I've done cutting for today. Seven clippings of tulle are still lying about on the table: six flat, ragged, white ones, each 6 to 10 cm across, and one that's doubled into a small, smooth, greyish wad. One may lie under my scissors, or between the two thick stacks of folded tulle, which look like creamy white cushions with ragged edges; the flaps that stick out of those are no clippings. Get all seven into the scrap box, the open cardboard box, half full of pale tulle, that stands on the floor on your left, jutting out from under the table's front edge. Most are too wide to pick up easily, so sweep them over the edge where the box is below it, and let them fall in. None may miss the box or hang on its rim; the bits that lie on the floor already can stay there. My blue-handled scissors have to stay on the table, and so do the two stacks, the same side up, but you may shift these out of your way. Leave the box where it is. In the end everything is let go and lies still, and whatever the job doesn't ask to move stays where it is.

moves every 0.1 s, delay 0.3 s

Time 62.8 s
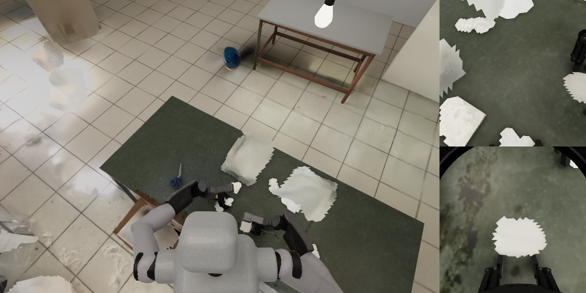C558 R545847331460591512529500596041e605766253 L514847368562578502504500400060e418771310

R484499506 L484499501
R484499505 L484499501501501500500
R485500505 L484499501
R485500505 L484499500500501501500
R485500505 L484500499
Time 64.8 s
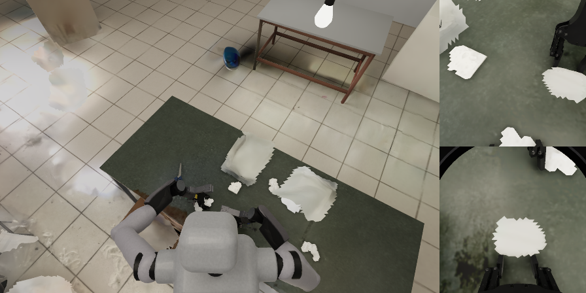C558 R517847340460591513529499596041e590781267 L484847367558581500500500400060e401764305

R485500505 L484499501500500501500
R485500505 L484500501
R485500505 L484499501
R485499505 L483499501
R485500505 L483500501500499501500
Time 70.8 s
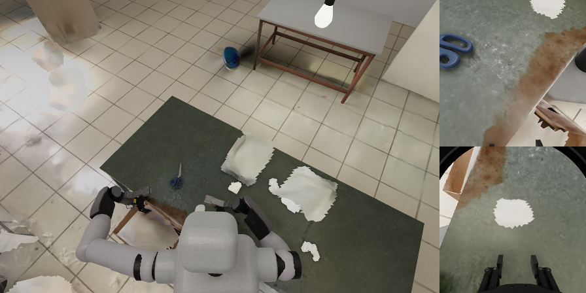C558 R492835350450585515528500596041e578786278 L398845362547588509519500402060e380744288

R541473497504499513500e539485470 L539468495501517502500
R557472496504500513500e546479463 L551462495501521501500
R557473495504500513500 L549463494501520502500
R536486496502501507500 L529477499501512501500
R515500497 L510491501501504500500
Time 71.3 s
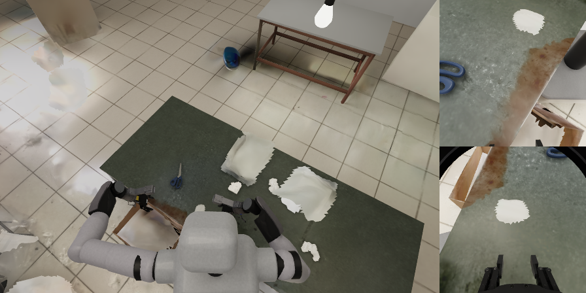C558 R501826349438577516526500597041e584784273 L406835360545589501504500400060e378739287

R500501497 L499498500
hold
hold
hold
hold
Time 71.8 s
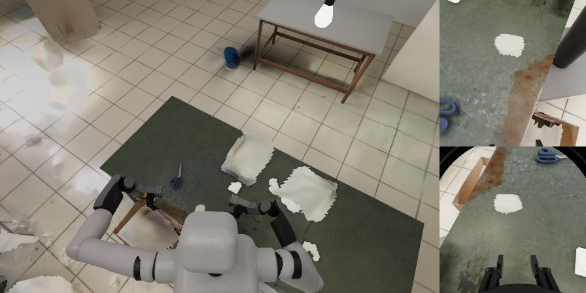C558 R512821349432571519526500596041e593779265 L416828359544590496489500401060e377737287

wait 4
R502505505499500499500e500501506
R507516517496503495500e498503519
R514529534494507490500e495505536
R519534548493509487500e493503549
R526534557492510484500e492499558
R533528560494511482500e492494561
R536519557496511482500e493489555
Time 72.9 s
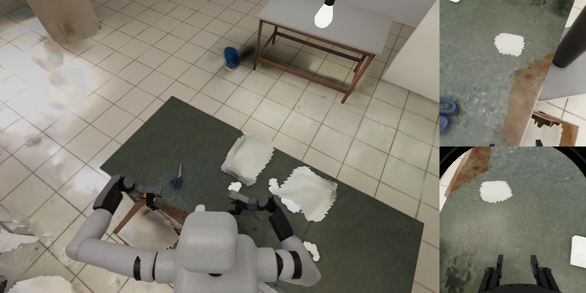C558 R517830357440578517533504594041e591779273 L416828359544590496490500401060e377737287

R533510547497510485500e494488545
R522502532499506490500e496490530
R509499516500502496500e498495514
R502499505
hold
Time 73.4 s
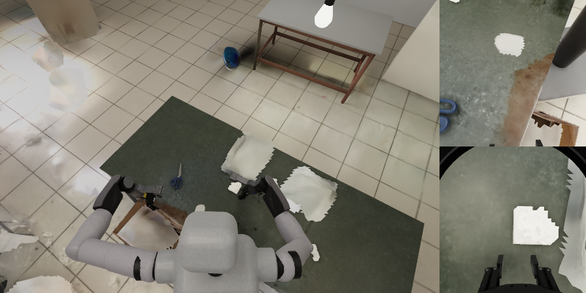C558 R532842381468593517551501586041e588777296 L416828359544590496490500401060e377737287

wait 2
L510504501e502504504
L538513501498502499500e508511513
L575522498497505498500e516520526
L603525493498508498500e523526534
L616522485499511499500e530527539
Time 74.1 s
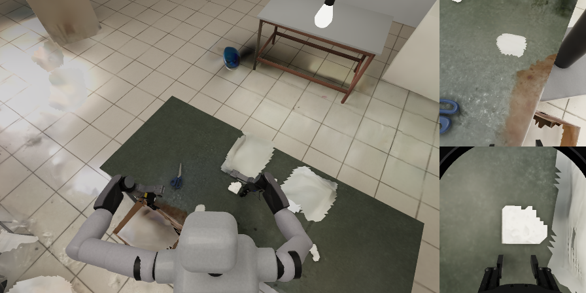C558 R533842383470594517551500586041e587776299 L419829360544590496490500400060e378738289

L614517477500512500500e534525540
L601510473501512501500e535520537
L578504474502511501500e530514529
L548501482502508501500e520508518
L519500492501503501500e509503508
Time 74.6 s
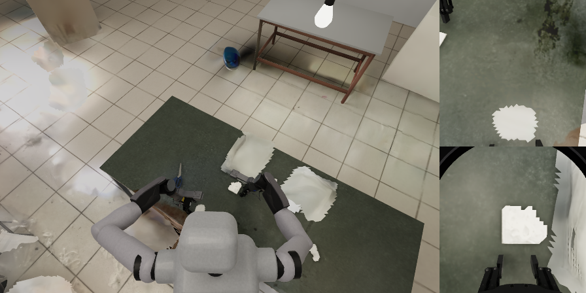C558 R533842383470594517551500586041e587776300 L469839355543590489478498403060e389749304

L505500499
L501501500
hold
hold
hold
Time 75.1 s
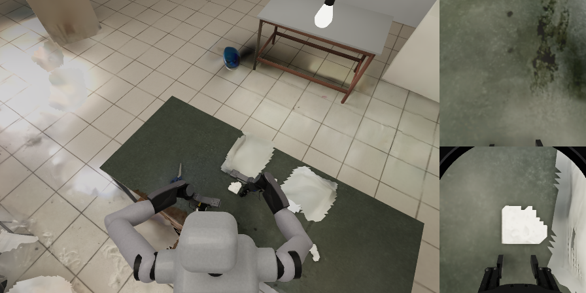C558 R533842383470594517551500586041e587776300 L485840349540591487470500405060e397752312

R500505500500500500490 L500506499500501500479
R500509500500500500490 L500512499500501500479
R499511500500500500493 L500516499500500500487
R499512499 L500516499
R494509501 L495512500
R489507504 L490508502
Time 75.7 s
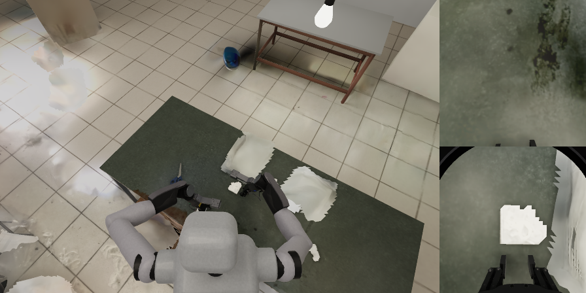C558 R534844384470594518551500586031e586776300 L485844349540591487470500405040e398753312

R491503504 L491505502
R494500504501498501500 L489503502
R496500505501497501500 L487501503
R495500505501496500500 L484501504
R495499504501495500500 L484500505500501500500
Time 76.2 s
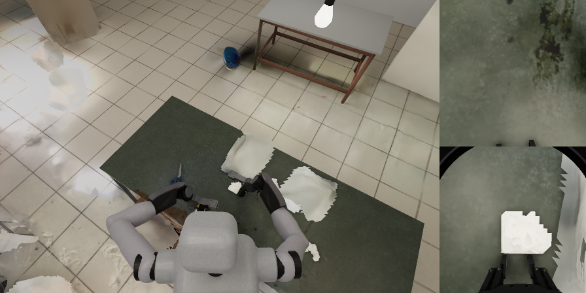C558 R531847385470594517551500586031e584777301 L483847350540591487470500405040e398754311

R495499504500495501500 L484500506
R496500505500496501500 L484500507
R495500505500496500500 L484499506500501500500
R494500504500496500500 L485499506
R494500504501496500500 L485499507
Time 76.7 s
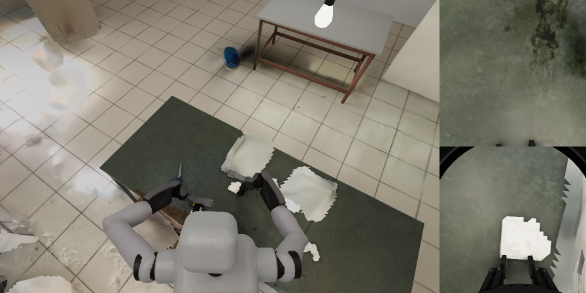C558 R529847387468593516544500590031e583776304 L476848352540590487469500405040e396752310

R495500503501495500500 L485499506
R495500503500495501500e502493509 L485499506
R495500504500495501500e502492510 L485500506500498500500
R498500505501496499500 L485500507
R497500504500496500500 L484499506
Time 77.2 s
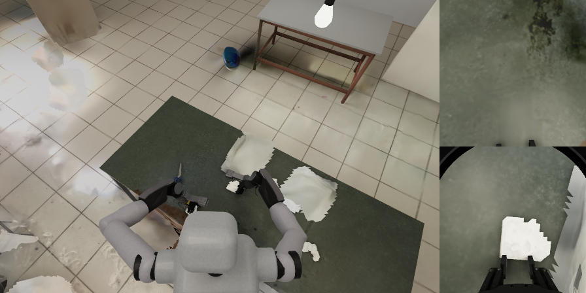C558 R526847388466593513537500593031e582774307 L469847354540590486467500405040e394750309

R494500503500495500500 L485499506
R495500504500495500500 L485499506
R494500503500495500500 L485499506500498501500
R495500503500496500500 L485499506500497501500
R494500503501496501500 L485499506500497500500
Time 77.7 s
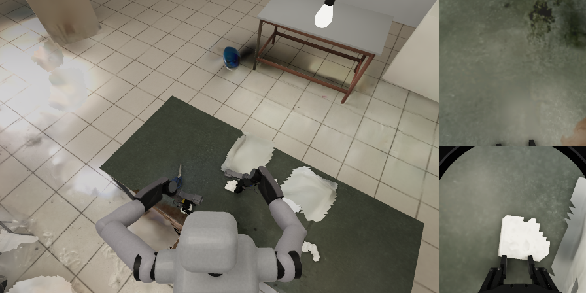C558 R525847390464593511529500596031e581772311 L462848357541590487469500405040e392749308

R494500503501496501500e500493508 L485499506
R494500502500496500500e500492510 L484500506500497500500
R497500504500496499500 L485500506500497500500
R495500504500496500500 L485500506500497500500
R493500503500496501500 L485500505
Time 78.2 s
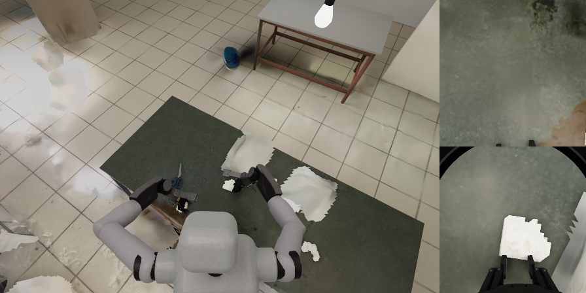C558 R522847391462592508522500598031e580770314 L455847359541591488472500404040e390748306

R494500502500496500500 L485499505500497500500
R494499502501496500500 L485499505500496500500
R493499502501496501500 L485500505500495500500
R494500502500496501500e498492509 L485501504500495500500
R494500502500496500500e497491510 L484500504500495500500
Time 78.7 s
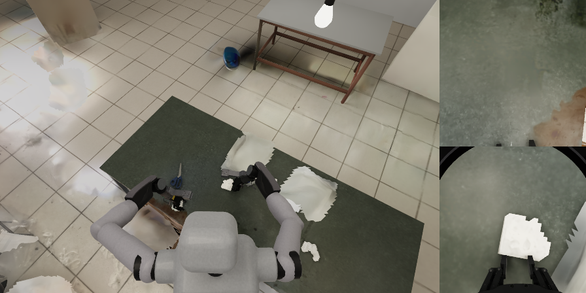C558 R520847393462592506515500599030e578768318 L448847362541591490477500403040e389747305

R497500504501495499500 L484500504500496500500
R494500503500496500500 L485500505500496500500
R493500502500496500500 L485500505500496500500
R493500502500495500500 L485500504500494500500
R492500502500495501500 L484500503500493500500
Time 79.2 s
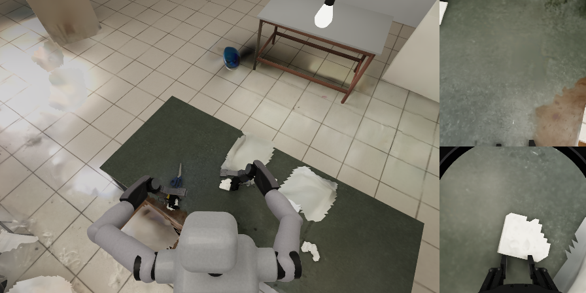C558 R517847393461592503508500600030e576765321 L441847364542591494485500401040e387746303

R492500502500495501500 L484500502500493500500
R492500502500495500500 L484500503500493500500
R492500502500495500500e493492509 L484501503500494500500
R491500501500495501500e494491509 L484501503500494501500
R491500503501493500500 L484500503500493500500
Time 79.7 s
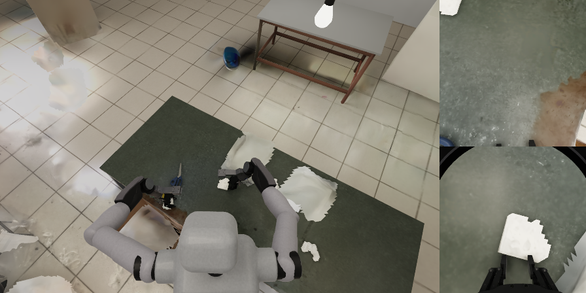C558 R514847394460591499498500600030e572763325 L433847366543590499496500400040e385745300

R488500503501492500500 L484500502500492500500
R485500502500491501500 L483501502500491501500
R485500502500491501500 L484500501500491500500
R494494502500495500500 L485499500500492500500
R502488502 L484500500499491500500
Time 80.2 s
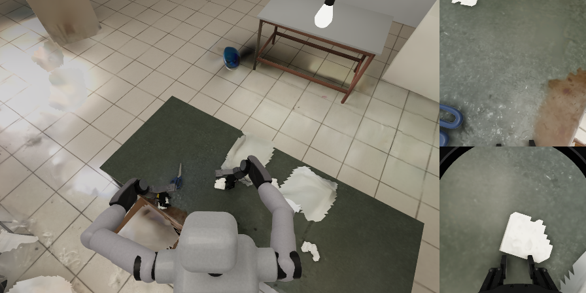C558 R509847395458591495487500599030e567760329 L426847367542591504508500400040e383744298

R507487503 L486500500500491500500
R506486502 L484501500500491500500
R503490502e511492503 L490500498499494500500
R501495501e507492504 L489500499500493501500
R503500501 L487500500500491500500
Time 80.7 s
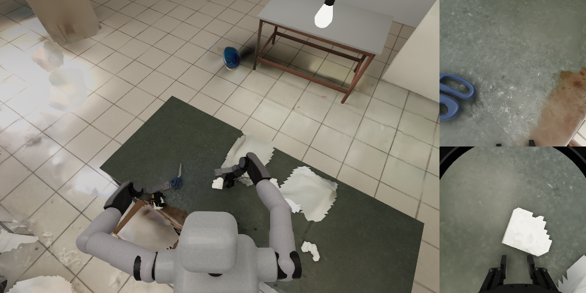C558 R509844395459591492481501598030e565758331 L419847368541590510523500403040e381742294

L484501497500491500500
L484500496500494500500
L485500494499497500500
L486500494
L485500494500498500500
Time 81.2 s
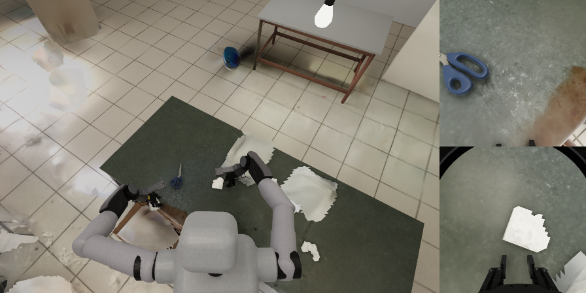C558 R509842395459591492481500598030e567756332 L413847368539591516536500407040e379741291

L485500494
Re502494503 L484500494500498500500
Re502493504 L485500494
R505501501 L485500494500498500500
L491500496
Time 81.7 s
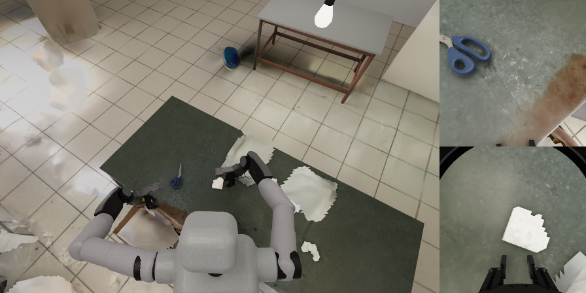C558 R509842395458590492481500598030e567756332 L406847365539591517539500408040e378739288

L495500498
L497494499
L495488498
L495484499
L496485500
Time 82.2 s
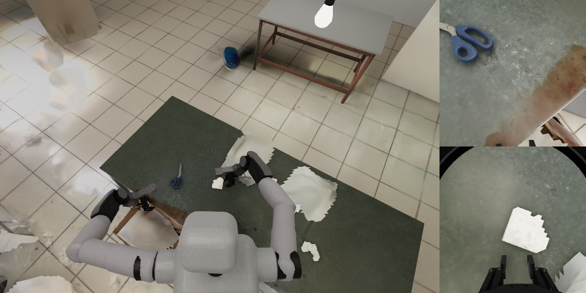C558 R509842396459591492481500598030e568754332 L401847363539591517541500409040e377738286

R513486485501507504500 L518477507501501498500
R526473470501513507500e581496466 L538468513502501495500
R539469458501516508500e590493452 L551461518503502493500
R540471455501514507500 L547462517503502494500
R535470455501514508500 L548462518504503494500
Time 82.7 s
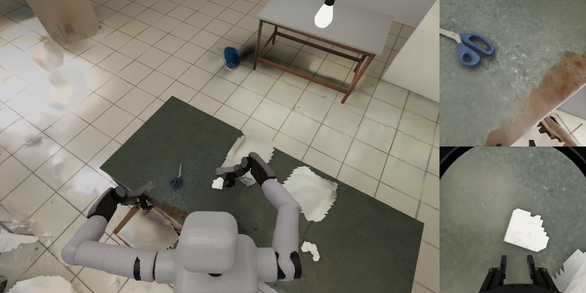C558 R511838393454589496488499599030e577754328 L404839364540590518541499409040e376734284

R535470457501515507500 L548463517503502494500
R522484472500509504500 L531477511502501496500
R509498487 L511491505
R498501496
R498500498
